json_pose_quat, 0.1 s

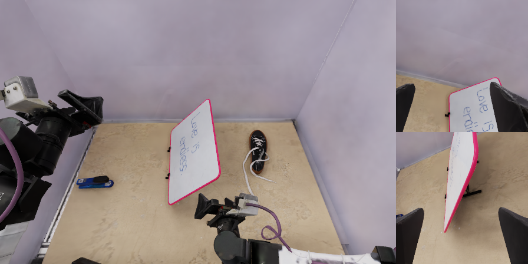R 202 -87 246, 99 10 -10, 4 -89 -46, 89. L 330 254 523, 100 2 8, -1 -93 38, 89. Camera -60 -42 876, 65 1 -76, 1 -100 -1
{"right": {"position": [0.202, -0.087, 0.246], "rotation": [0.191, -0.727, 0.142, -0.644], "gripper": 0.089}, "left": {"position": [0.330, 0.254, 0.523], "rotation": [0.134, 0.663, 0.138, 0.723], "gripper": 0.089}}

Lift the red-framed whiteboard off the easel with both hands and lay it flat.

{"right": {"position": [0.203, -0.065, 0.225], "rotation": [0.225, -0.704, 0.190, -0.646]}, "left": {"position": [0.329, 0.254, 0.523]}}
